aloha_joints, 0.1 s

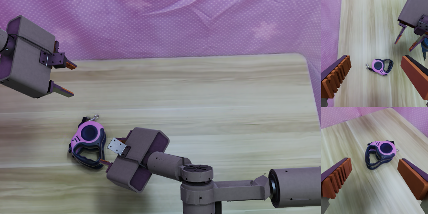R joints 7 94 -88 -118 -51 -138, 361 123 189, 35 65 -68, 88 -47 1, 56. L joints 151 -107 -33 -121 -118 -89, 475 202 348, 0 -56 -83, -100 1 0, 61. Camera 86 4 1069, 41 0 -91, 0 -100 0
[2.633, -1.870, -0.570, -2.107, -2.058, -1.560, 0.89, 0.126, 1.646, -1.544, -2.064, -0.884, -2.414, 0.82]

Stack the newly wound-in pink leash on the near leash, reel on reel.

done
